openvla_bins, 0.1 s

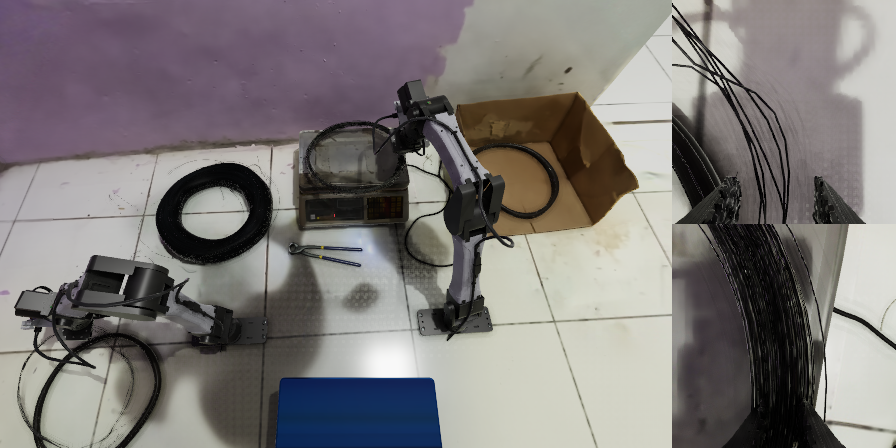R 194 -222 1028, -7 13 99, 98 -16 9, 15. L -679 273 926, -48 44 76, -9 -89 46, 36. Camera 992, 0 -46 -89

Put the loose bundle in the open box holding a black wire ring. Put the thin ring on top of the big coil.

128 128 128 128 128 128 0 128 128 128 128 128 128 100
